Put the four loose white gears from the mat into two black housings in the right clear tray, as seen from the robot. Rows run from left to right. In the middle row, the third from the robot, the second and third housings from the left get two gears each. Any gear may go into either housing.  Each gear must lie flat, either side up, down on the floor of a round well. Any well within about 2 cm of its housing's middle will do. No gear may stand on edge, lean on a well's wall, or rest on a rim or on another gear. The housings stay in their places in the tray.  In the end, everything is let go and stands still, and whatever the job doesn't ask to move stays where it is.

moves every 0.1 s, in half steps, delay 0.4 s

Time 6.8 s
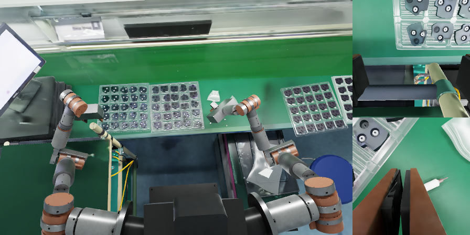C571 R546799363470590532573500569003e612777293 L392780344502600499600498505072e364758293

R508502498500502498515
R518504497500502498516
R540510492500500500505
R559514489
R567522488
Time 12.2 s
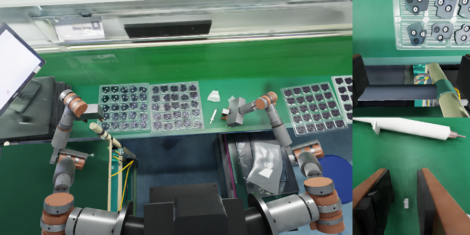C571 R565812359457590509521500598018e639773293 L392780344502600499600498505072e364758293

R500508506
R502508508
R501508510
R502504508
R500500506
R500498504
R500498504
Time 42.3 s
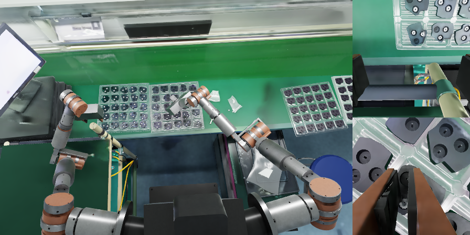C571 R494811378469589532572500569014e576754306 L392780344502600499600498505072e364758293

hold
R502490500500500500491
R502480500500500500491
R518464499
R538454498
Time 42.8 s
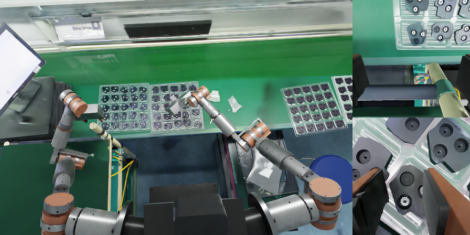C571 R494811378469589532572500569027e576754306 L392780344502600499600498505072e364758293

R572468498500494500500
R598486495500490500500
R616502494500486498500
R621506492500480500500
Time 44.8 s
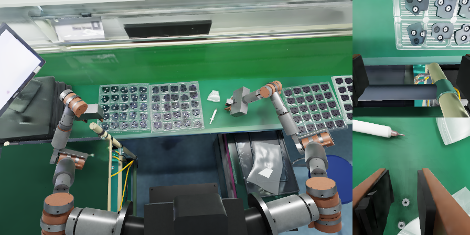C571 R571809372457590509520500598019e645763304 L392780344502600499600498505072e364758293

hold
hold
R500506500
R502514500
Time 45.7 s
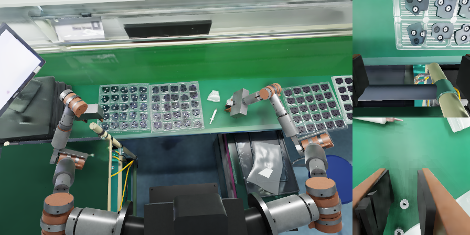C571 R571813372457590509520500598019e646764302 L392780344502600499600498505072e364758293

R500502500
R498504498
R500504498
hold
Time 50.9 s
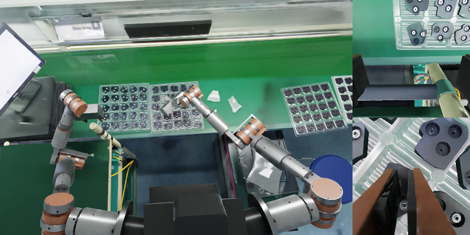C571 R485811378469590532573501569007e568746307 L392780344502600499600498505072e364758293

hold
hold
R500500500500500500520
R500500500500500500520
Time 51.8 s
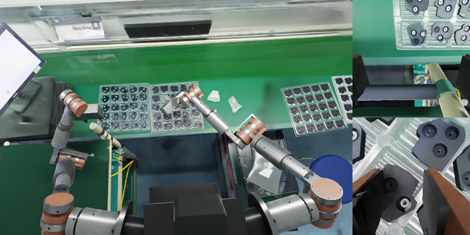C571 R485811378469590532573501569027e568745307 L392780344502600499600498505072e364758293

R500478500500500500492
R520466499
R540454496
R576470494500492500500
R603486489500484500500e611554518
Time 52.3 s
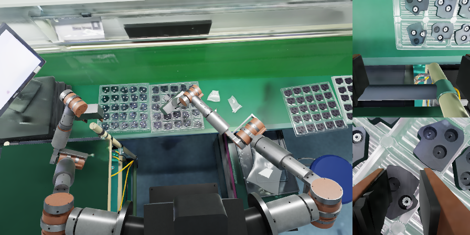C571 R485809378469590532573501569021e569746308 L392780344502600499600498505072e364758293

R621504488500474498500e627552517
R621506488502464498500
R621510488500458500500
R623508487500450500500
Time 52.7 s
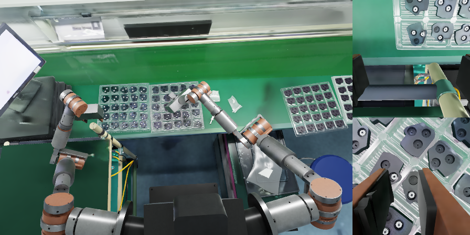C571 R496801377467589530569501572019e581752310 L392780344502600499600498505072e364758293

R625506489500446500500
R625506489500444500500
R623506489500444498500
R623504489500444498500
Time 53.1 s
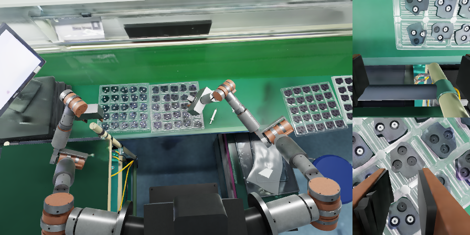C571 R521802373460589519544500590019e607759312 L392780344502600499600498505072e364758293

R611502490500448500500
R605502492500450500500
R591506491500456500500
R581508492500462500500e526486503
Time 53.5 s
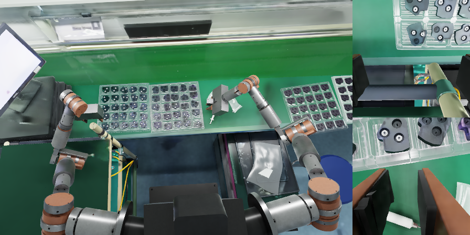C571 R546803370456590500500500600019e628757314 L392780344502600499600498505072e364758293

R566516494500472498500e518494499
R550522497500482500500
R534528496498490500500
R518532497
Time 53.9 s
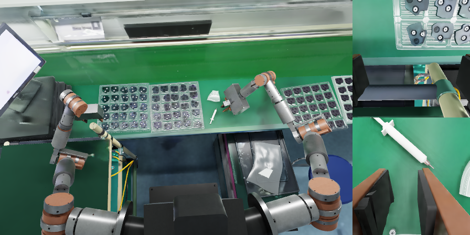C571 R566804368458590484463499593019e640752315 L392780344502600499600498505072e364758293

R508524498
R502518498
R500508498
hold
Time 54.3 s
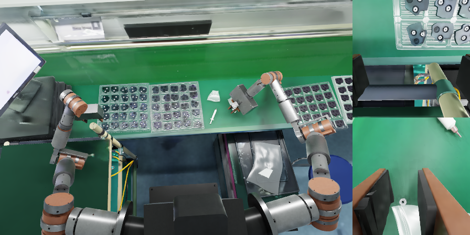C571 R576808367461590479452499588019e643752315 L392780344502600499600498505072e364758293

hold
hold
R500506500
R502512500
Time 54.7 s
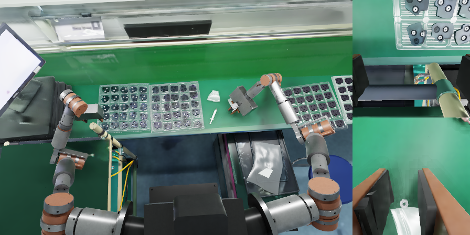C571 R576811367461590479452500588019e643753314 L392780344502600499600498505072e364758293

R502510498
R502508498
R502506500
hold
R500502500
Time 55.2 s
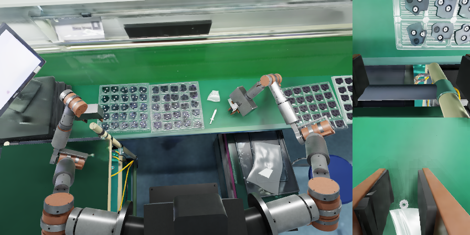C571 R577813367461590479452500588019e643753314 L392780344502600499600498505072e364758293

hold
R500502500
R500504500
hold
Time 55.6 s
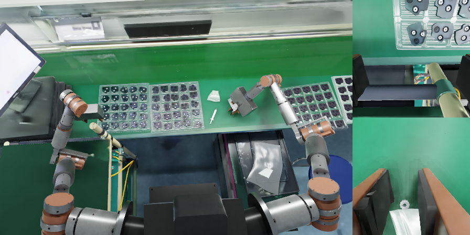C571 R577814367461590479452500588019e643753313 L392780344502600499600498505072e364758293

R500502500
R500504500
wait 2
R500504500
hold
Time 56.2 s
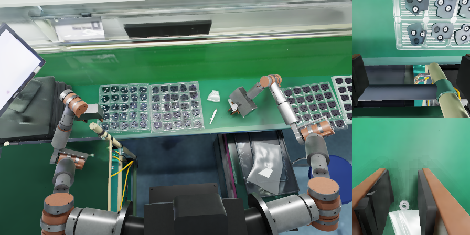C571 R577814367461590479452500588019e642754313 L392780344502600499600498505072e364758293

hold
R500504500
R500504500
R500500500
hold
R500500500
R500498498
R502498498
hold
R500500500500500500487
R500502500500500500487
hold
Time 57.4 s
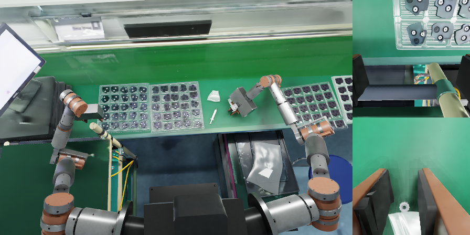C571 R577815367461590479452500588019e642754313 L392780344502600499600498505072e364758293

hold
hold
hold
R500490500
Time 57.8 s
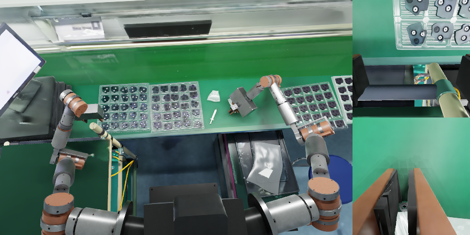C571 R577815367461590479452500588007e643754313 L392780344502600499600498505072e364758293

R500478500
R486460503
R472444504
R435452513500510500500
R403468517500520500500
R385484514502530502500
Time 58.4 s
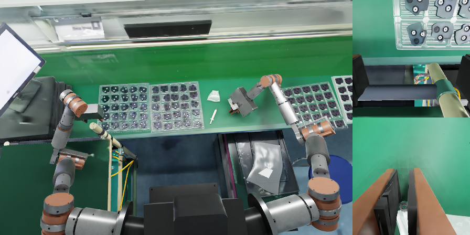C571 R577812366461590479452500588007e642753314 L392780344502600499600498505072e364758293

R381494514502540502500
R381500514500548500500
R381500514500554500500
R381498514500558500500
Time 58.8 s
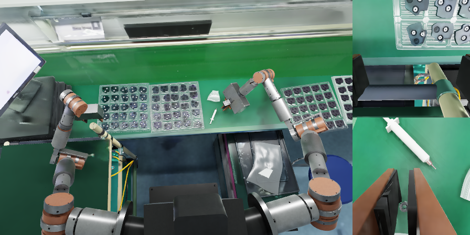C571 R562804369459590483463501593007e634752317 L392780344502600499600498505072e364758293

R383498512500560500500e405526479
R379498512502562502500e393520474
R377500509500560502500
R379498510500554500500
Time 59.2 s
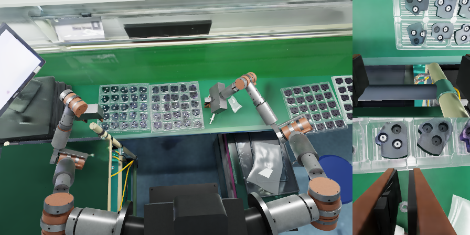C571 R537803373456590501503501600007e619756316 L392780344502600499600498505072e364758293

R381496512500548500500
R385496510500538500500
R396496506500530500500
R411504507502518500500
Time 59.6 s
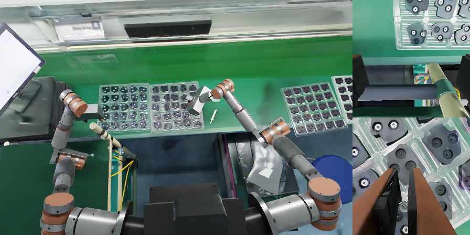C571 R513804376461590521549501587007e597758311 L392780344502600499600498505072e364758293

R422508506500508502500
R450522505
R470530498
R486524499
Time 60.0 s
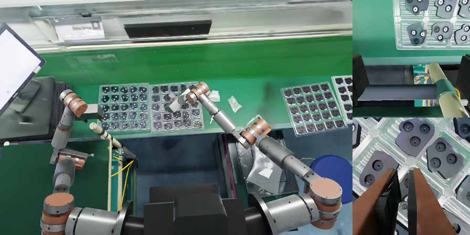C571 R490805379469590531571500570007e574749309 L392780344502600499600498505072e364758293

R494514500
R498508500
hold
hold
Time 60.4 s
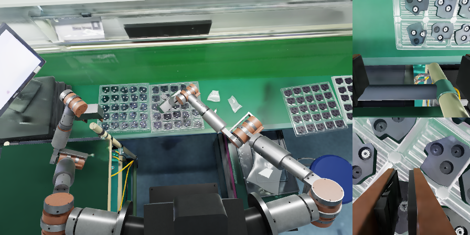C571 R481810380469590532573501568007e563739308 L392780344502600499600498505072e364758293

hold
R500500500500500500520
R500500502500500498520
R500500500500500500506
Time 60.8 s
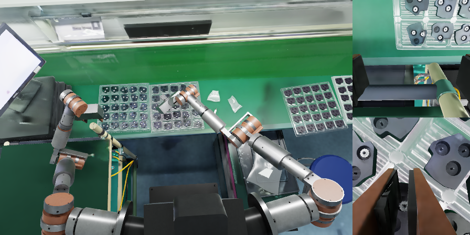C571 R480811380469590531573501568007e562738308 L392780344502600499600498505072e364758293

Re504506498
R502504500
hold
R500488500
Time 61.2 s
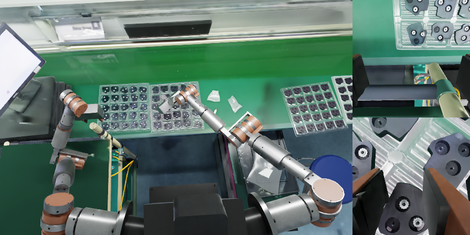C571 R480811380469590532573501568027e562737308 L392780344502600499600498505072e364758293

R500478500
R514462495
R529448488
R551460479
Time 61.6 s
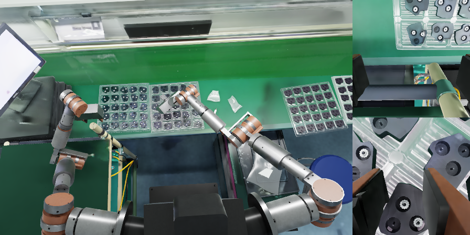C571 R480811380469590532573501568027e563739308 L392780344502600499600498505072e364758293

R566470471
R568486472e578548510
R559492475e569536512
R551496481
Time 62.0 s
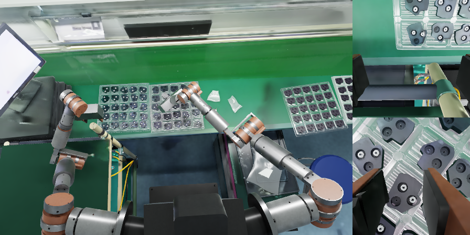C571 R484801377469590532573501568027e568744308 L392780344502600499600498505072e364758293

R539498484
R525498489
R516498493
R508500496
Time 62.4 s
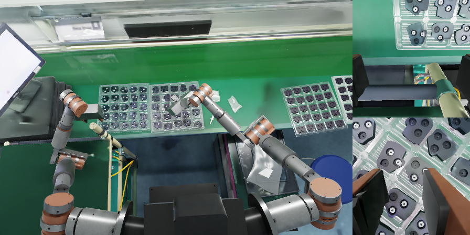C571 R497797372469590532573501568027e582753309 L392780344502600499600498505072e364758293

hold
hold
hold
hold
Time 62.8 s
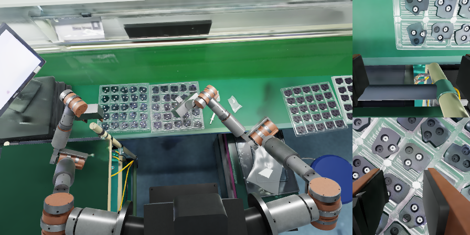C571 R502797369469590532573501568027e587757309 L392780344502600499600498505072e364758293

hold
hold
hold
hold
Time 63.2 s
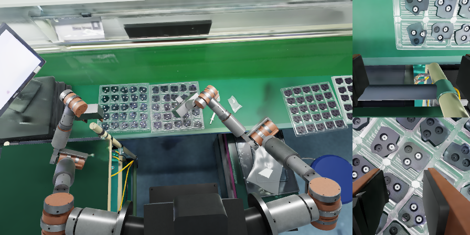C571 R502797369469590532573501568027e587757309 L392780344502600499600498505072e364758293

hold
hold
hold
hold
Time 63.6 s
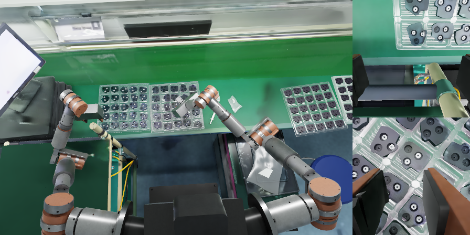C571 R502797369469590532573501568027e587757309 L392780344502600499600498505072e364758293

hold
hold
hold
hold
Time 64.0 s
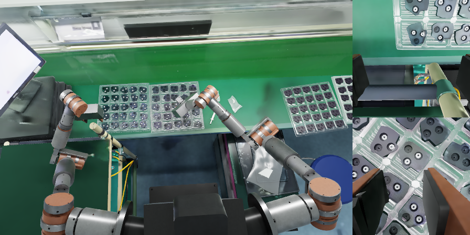C571 R502797369469590532573501568027e587757309 L392780344502600499600498505072e364758293

done
